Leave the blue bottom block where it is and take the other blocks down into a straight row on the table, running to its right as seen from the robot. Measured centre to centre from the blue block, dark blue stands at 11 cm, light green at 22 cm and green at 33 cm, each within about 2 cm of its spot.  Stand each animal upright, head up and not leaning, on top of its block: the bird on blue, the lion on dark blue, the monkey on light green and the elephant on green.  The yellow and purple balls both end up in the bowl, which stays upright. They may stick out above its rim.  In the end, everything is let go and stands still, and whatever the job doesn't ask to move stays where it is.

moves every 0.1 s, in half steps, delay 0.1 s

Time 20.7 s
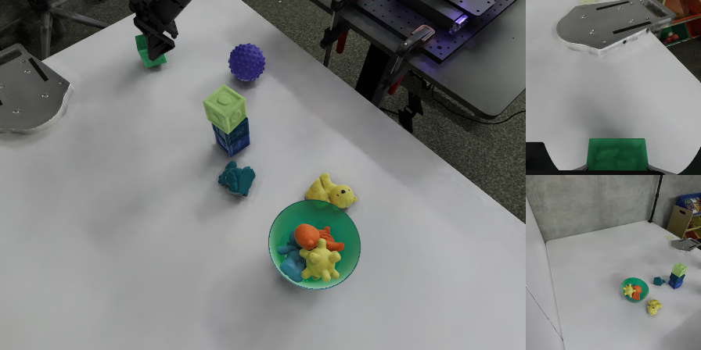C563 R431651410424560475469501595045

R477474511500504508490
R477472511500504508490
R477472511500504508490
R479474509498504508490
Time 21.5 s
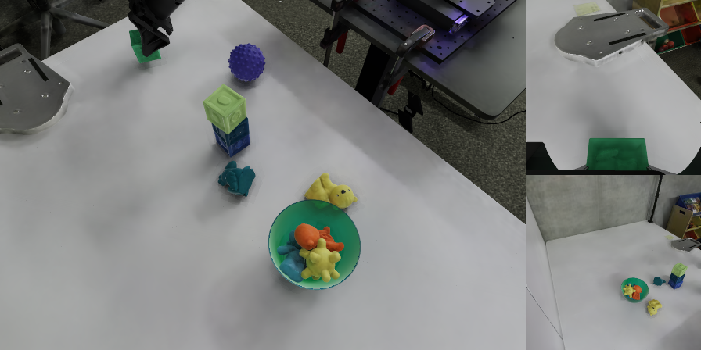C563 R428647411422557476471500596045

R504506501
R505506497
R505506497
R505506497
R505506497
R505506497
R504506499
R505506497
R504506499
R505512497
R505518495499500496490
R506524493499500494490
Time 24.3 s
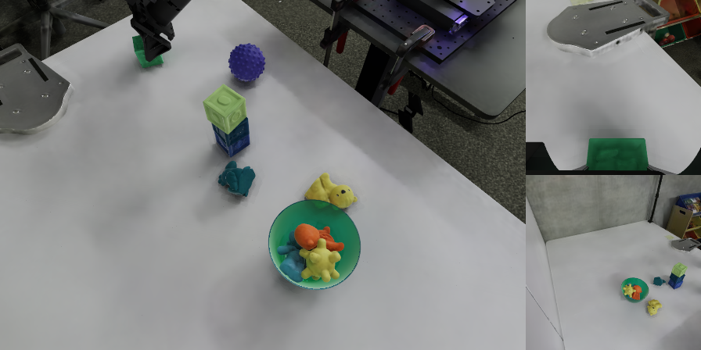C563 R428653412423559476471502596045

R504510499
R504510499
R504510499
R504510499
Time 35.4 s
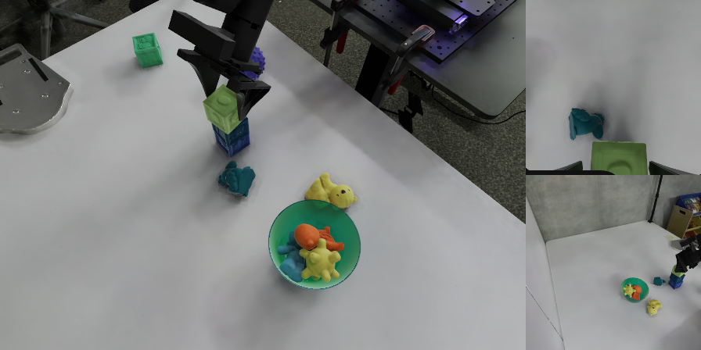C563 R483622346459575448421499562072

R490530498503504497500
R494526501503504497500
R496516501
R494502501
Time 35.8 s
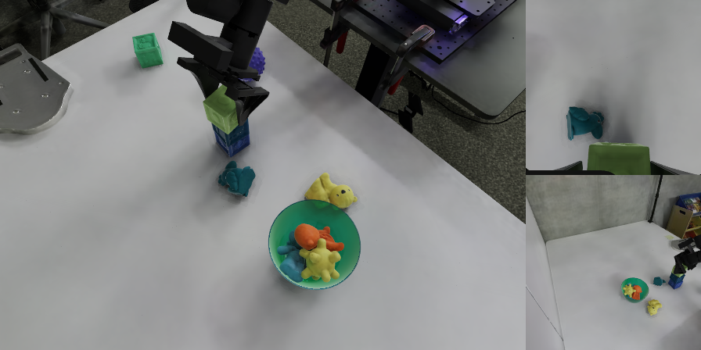C563 R483626345460576449422500562072

R494496499
R496496499
hold
hold
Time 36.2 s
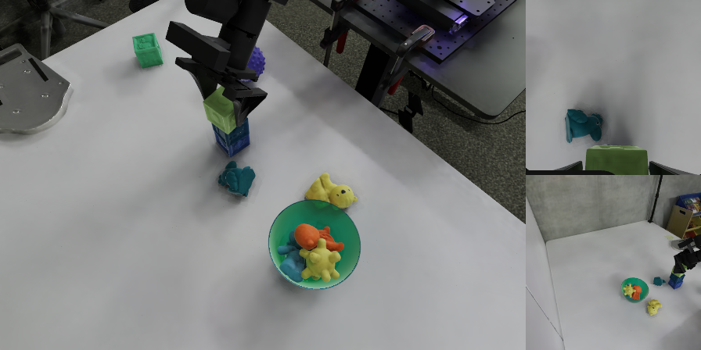C563 R482626345459576449422500563072

hold
R502502500500500500493
R502502500500500500493
R502502500500500498487
R501502502500500500487
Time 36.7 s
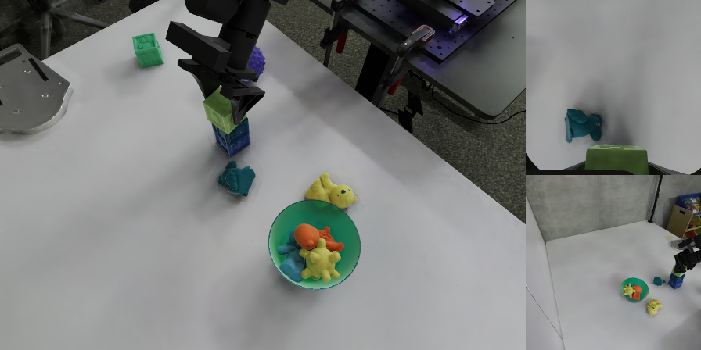C563 R482626345459576449422500563062

R501502502500500500493
R501502502500500500487
R501502502500500500493
R501502502500500500493
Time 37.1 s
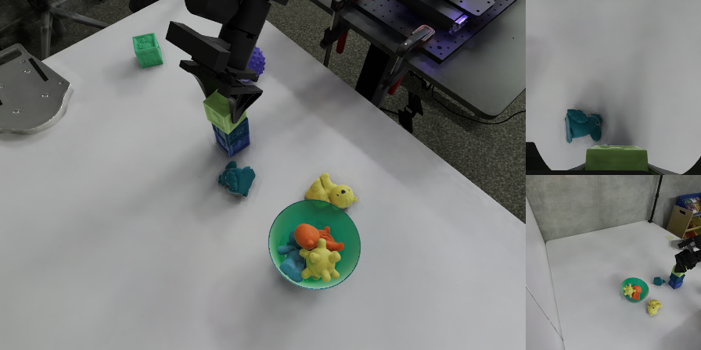C563 R482626345459576449422500563051

R501502502500500500487
R501502502502500500493
R503504503502500499493
R503504503500500498493
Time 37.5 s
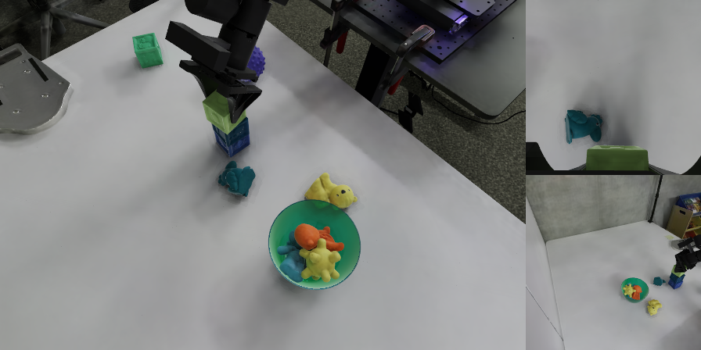C563 R482626345459576449422500563049

R503504503
R503504503
R503504503
R503504503
R501504502
R501502502
R501502502
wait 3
R498486501500500502490
R494468499497500505490
R487442501496502509490
R480420506493502513490
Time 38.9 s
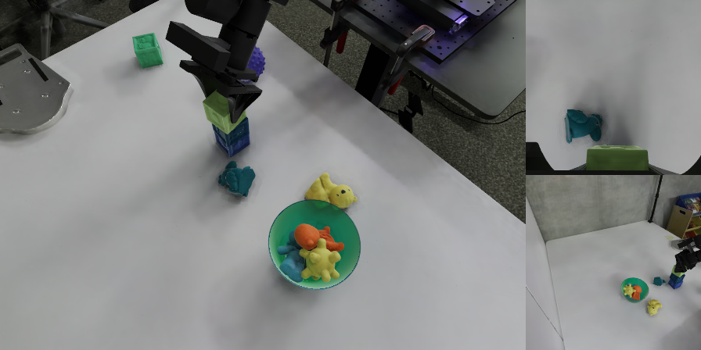C563 R482626345459576450422500563049

R460420523493508513490
R437424541493512513490
R420426551493516513490
R405432554492516517490
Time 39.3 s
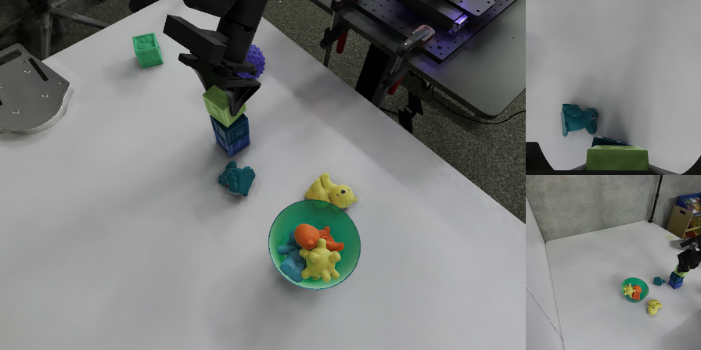C563 R481624350459578452425501566049

R408454550494514515490
R420484553496514507490
R447500535499508504490
R450508537499508504490
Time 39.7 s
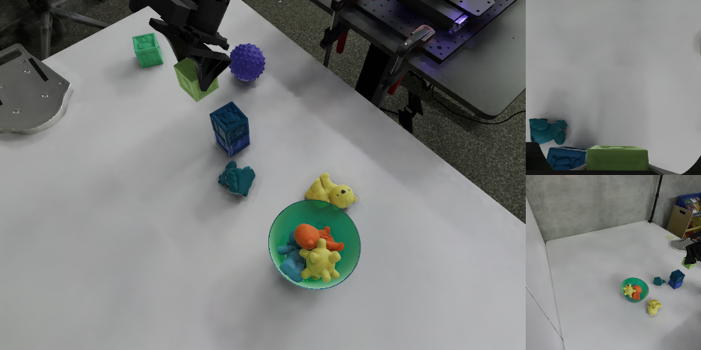C563 R469620360452575455432499573049

R443504542499508506490
R431500547498510508490
R441492540496508507490
R444498544498508508490
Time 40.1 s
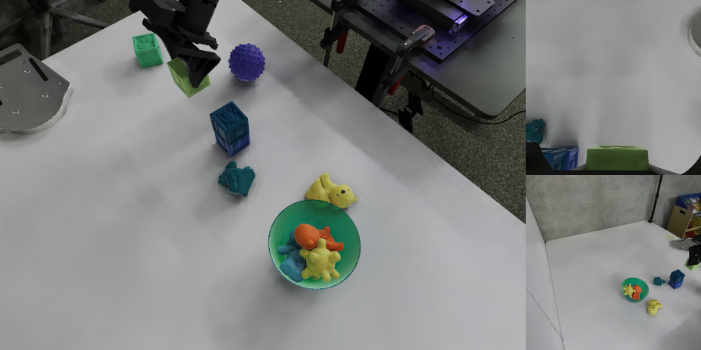C563 R463626367451577459436500577049

R444506544498508508490
R439514547498508508490
R452506538498506508490
R453510542498506508490
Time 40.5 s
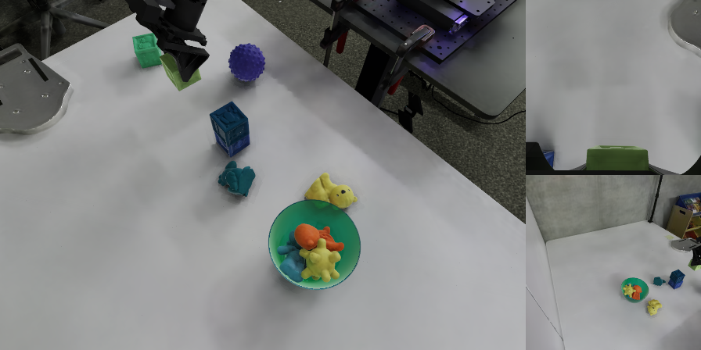C563 R457631375449577462441501581049

R449512543498506508490
R441520548498508510490
R452510538498504510490
R459512535498504508490
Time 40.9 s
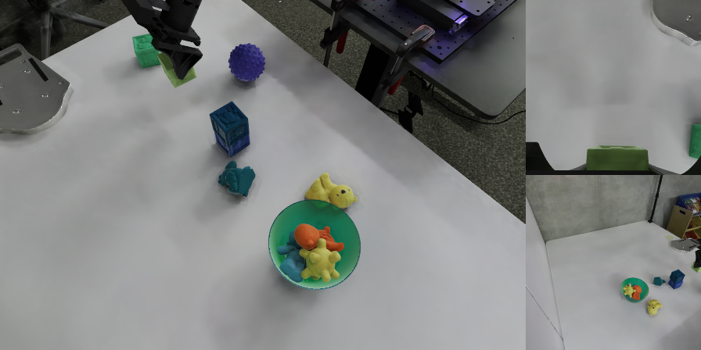C563 R453637383448578466446501584049

R457506525498502510490
R456504520497502512490
R460504521497502512490
R465498516498500510490
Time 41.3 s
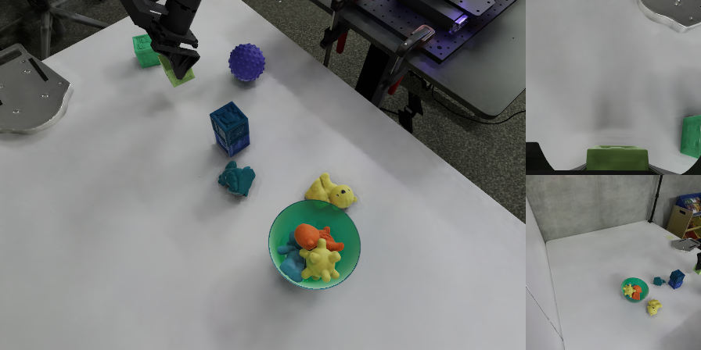C563 R451643388448579468449502586049

R469494509498498510490
R469492501497498512490
R472492497497496512490
R474494498497496512490
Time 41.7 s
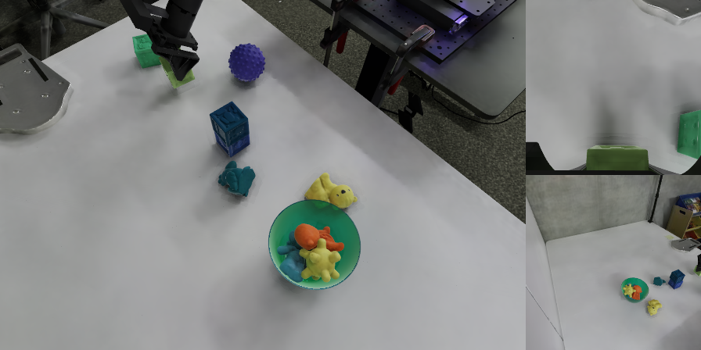C563 R450647390447579468450502587049

R476498496498496510490
R478500499498496510490
R480502497498496508490
R482498498498496508490
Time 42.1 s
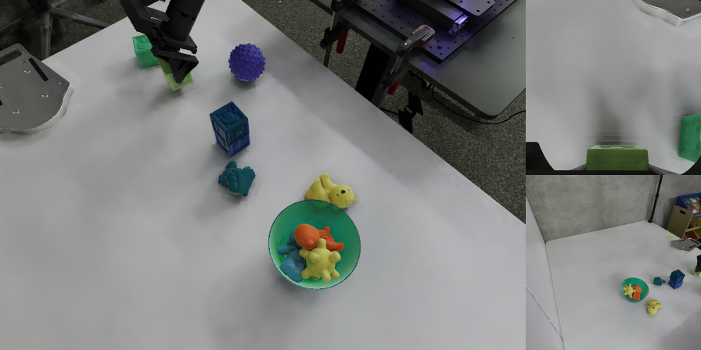C563 R449648390446578468450501587049

R480490499498496508490
R480486499498496508490
R480484499498496508490
R478484497498496510490
R478482497498496510490
R480484497498496508490
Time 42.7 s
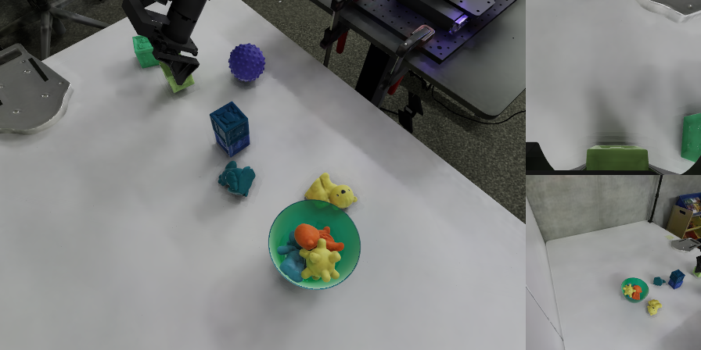C563 R449650390446578468450501586049

R486486499497498505490
R492490500
hold
hold
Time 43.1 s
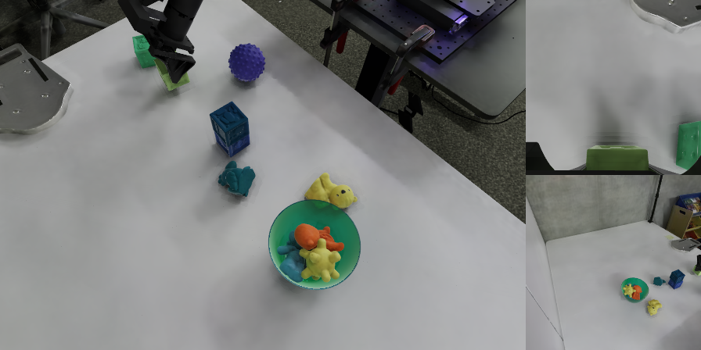C563 R447648390445576467449500586049

hold
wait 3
R499506496505500503490
R499514496509500506490
R502516499509502504490
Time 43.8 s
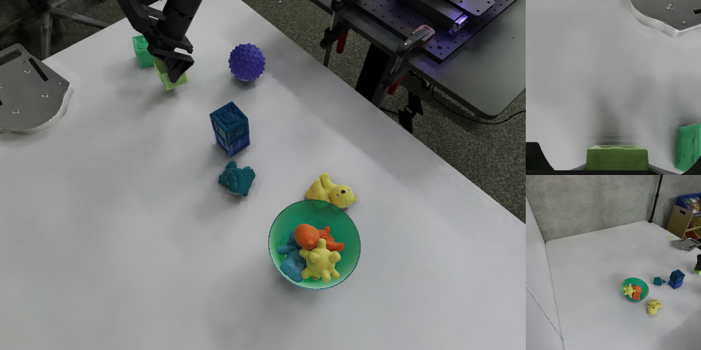C563 R445647390443574466449499586049

R514530503511502496490
R518536500510502494490
R517536498508500494490
R517540498506500493490
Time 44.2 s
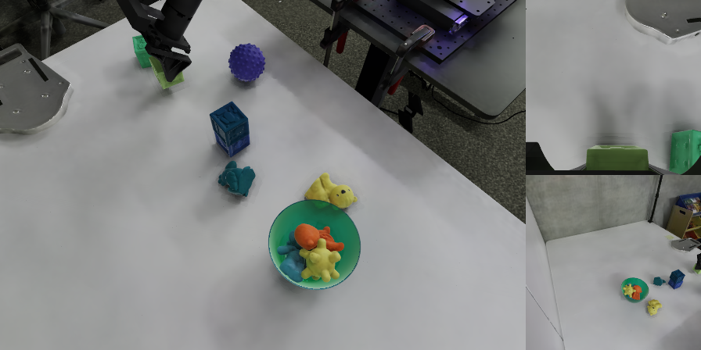C563 R444647390440573467449497586049

R517540498506500493490
R515534499505500495490
R511528498505502497490
R511524498507502497490
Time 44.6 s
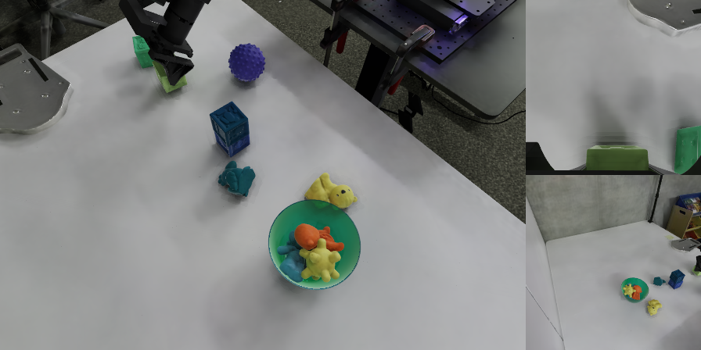C563 R445650390441574467449497586049

R512526501505502495490
R515526499505502495490
R515526499505500495490
R515524499505502495490
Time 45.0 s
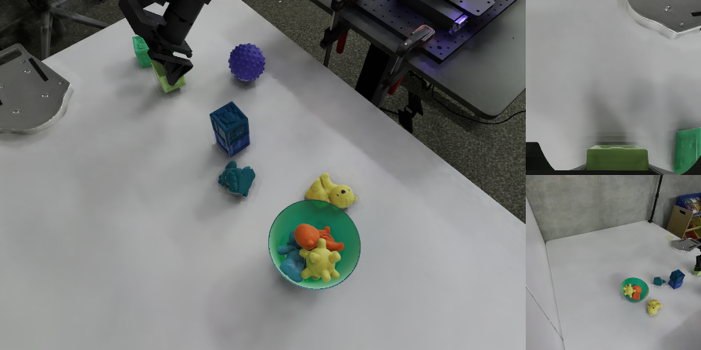C563 R444650390441574467449497586049

R515524499505502495490
R515524499505500495490
R515522497503500495490
R510516500
R506506501
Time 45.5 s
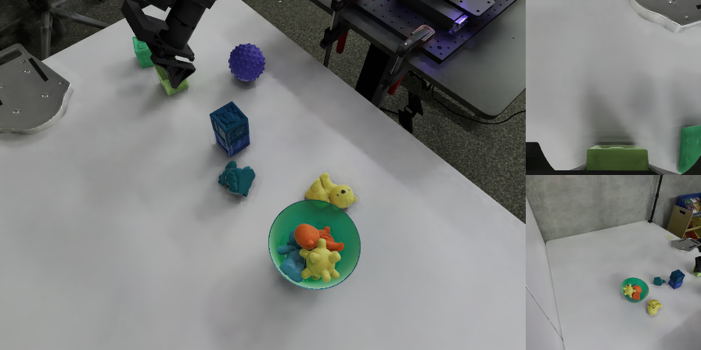C563 R445652390442575469449496586049

R504504501
R504504501
R504504501
R504504501
R504504501
R504504501
R504504501
R503504503
R503504503
R504504501
R504504501500500498526
R504504501500500498526
R502502500500500500519
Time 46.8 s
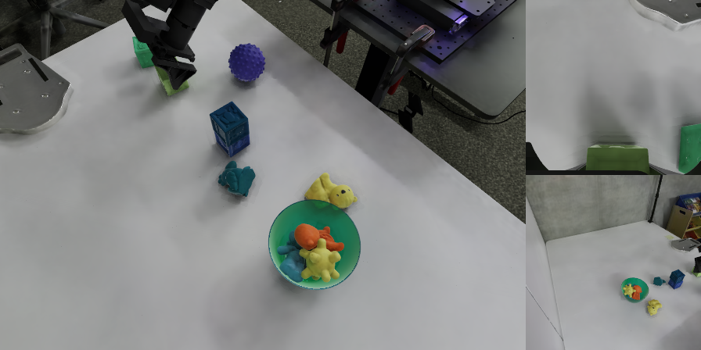C563 R446654391443576470449496586064

R490488498
R487482495
R487482495
R486472497
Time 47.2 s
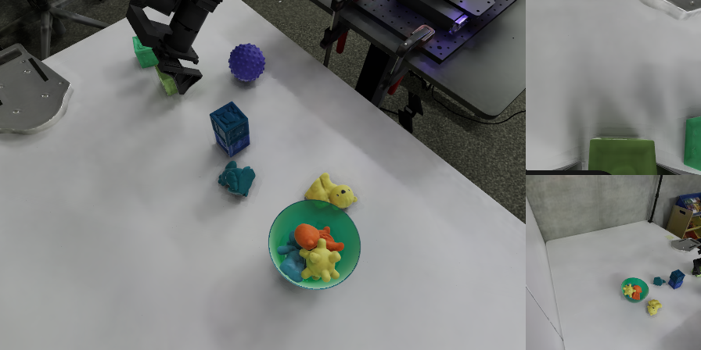C563 R448655391444577470449496586074

R488462497
R490450498
R490436500499500506500
R490418500498500508500
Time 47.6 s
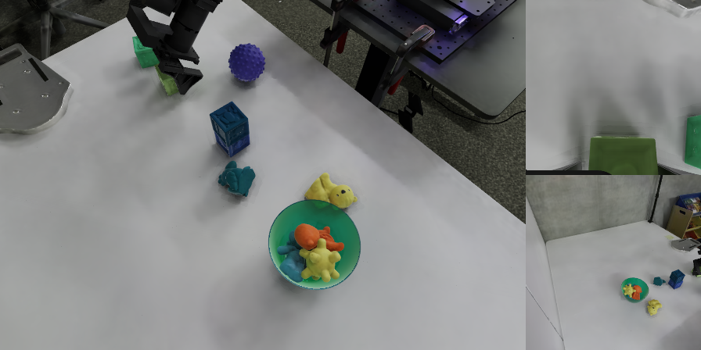C563 R448656391445578470449497586074

R491398502498500510500
R487386501497500512500
R483382502497500514500
R483398502497500512500
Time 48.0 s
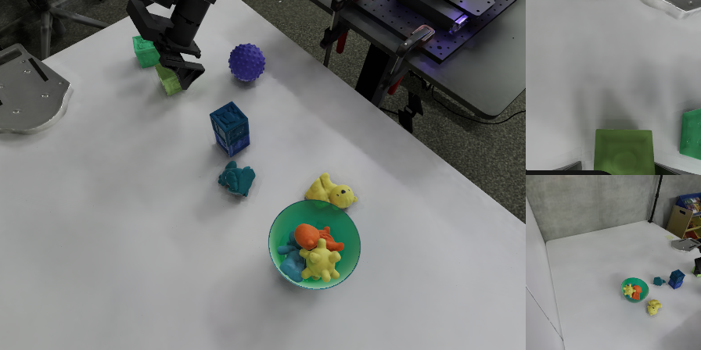C563 R450650391445578471449497586074

R489416504498500510500
R491434504498500508500
R493444504499500506500
R489446504498500508500
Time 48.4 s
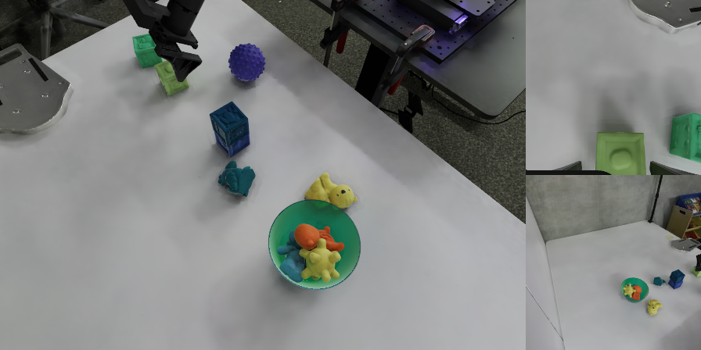C563 R449645391444578470449496586074

R487444503498500510500
R487442503498500510500
R485442503498500510500
R482442500498500510500
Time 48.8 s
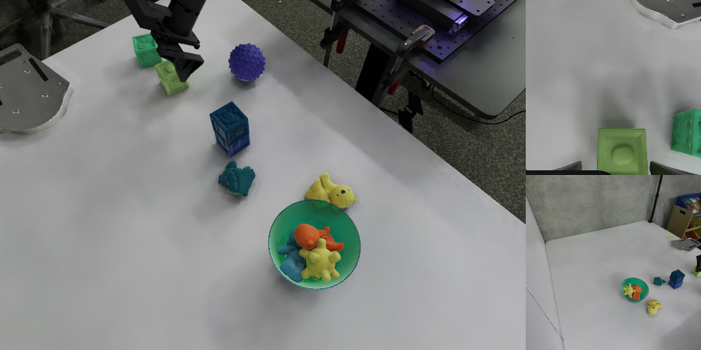C563 R450644391445578470449496586074

R486456499498500508500
R494480501
hold
R500508500
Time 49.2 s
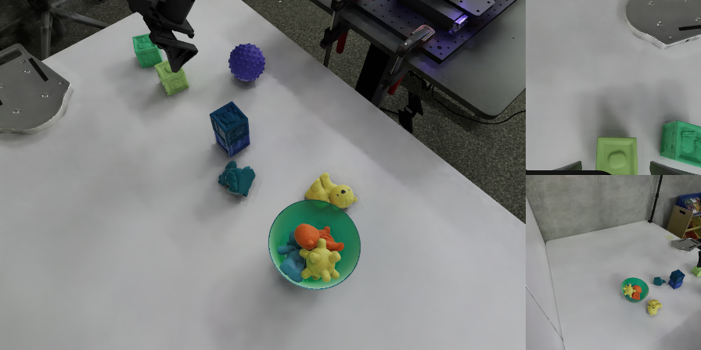C563 R448637391441575470449495586074

R500508498
R500506498
R499506498
R498506500
R498506500
R498506500
R500506498
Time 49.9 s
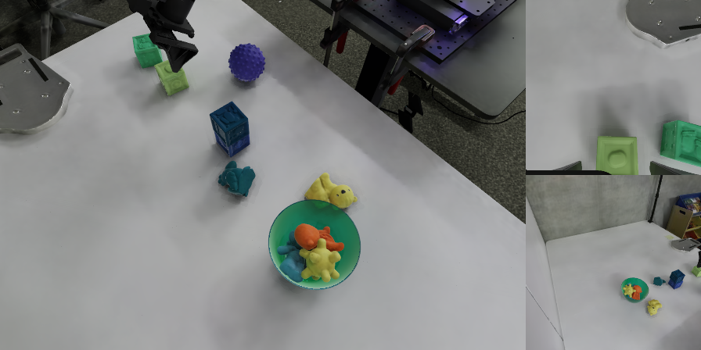C563 R448637391441575470449495586074

R500508498
R502508500
R502508500
R502510499
R502510499
R520488476501496496500
R538466452499492496500
R550452438499490494500
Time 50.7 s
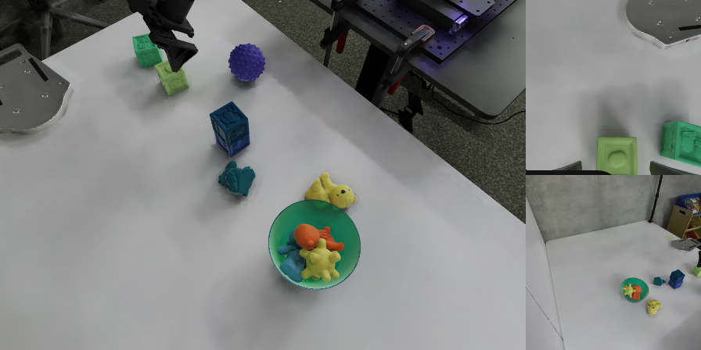C563 R449637391442576470449495586074

R559434424499488496500
R552420426498488501500
R553420434498490501500
R559430440498492500500
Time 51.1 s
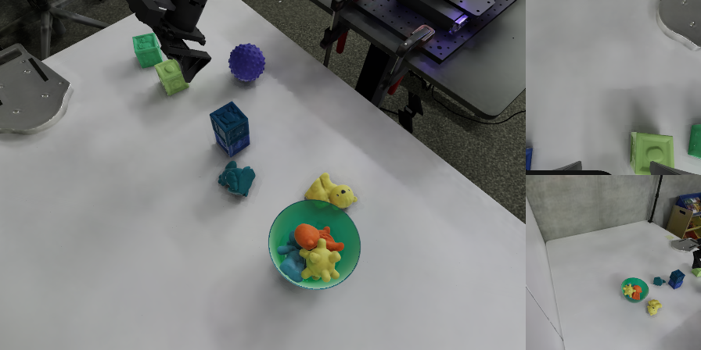C563 R457633379448578466442496581074

R564444445499492498500
R571454443499492496500
R573458443501492496500
R573458445501492496500
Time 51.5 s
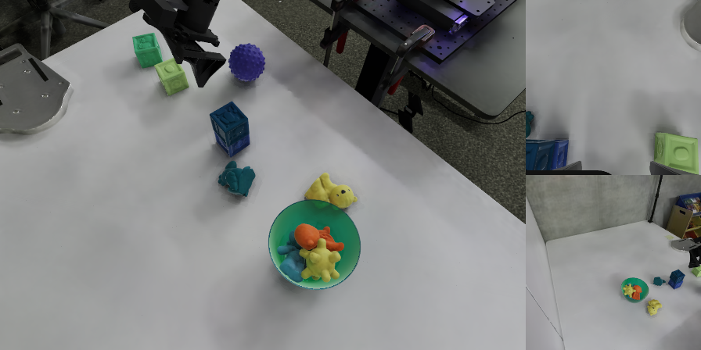C563 R465627369452579462436498577074

R574462448501492496500
R570466455500494498500
R566472462500496498500
R554476474500498498500
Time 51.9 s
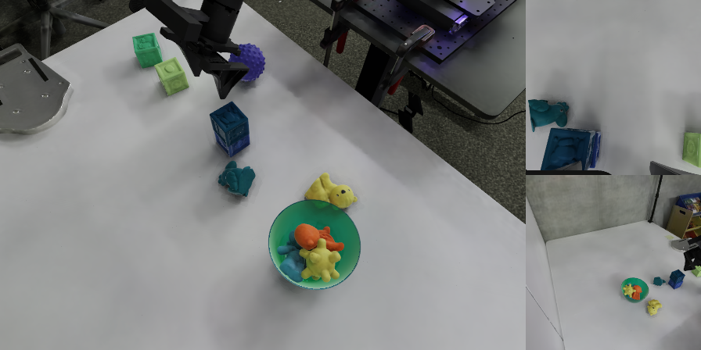C563 R476625360457581459430499571074

R542478479
R534478486501502502500
R530478487501502502500
R525478490
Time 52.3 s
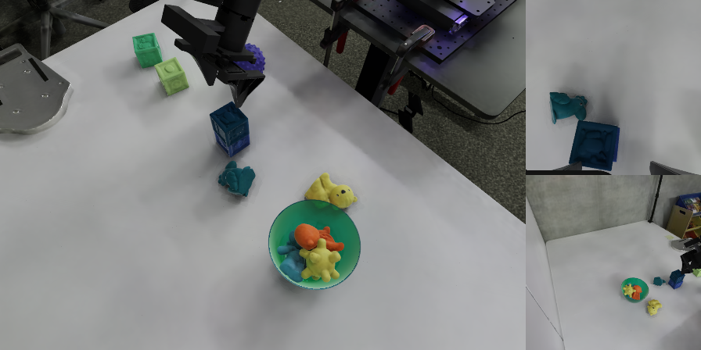C563 R483625355461582458428501569074

R523476491500502502500
R522476495
R522476495500502502500
R524478493
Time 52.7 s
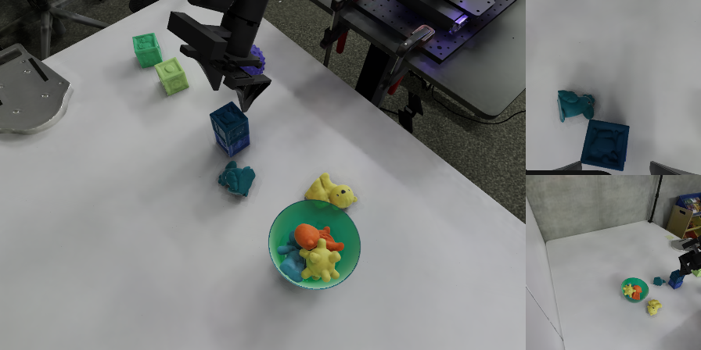C563 R485626353462582457426502568074

R520478494
R515476497
R510474500501504504500
R507474504501504504500
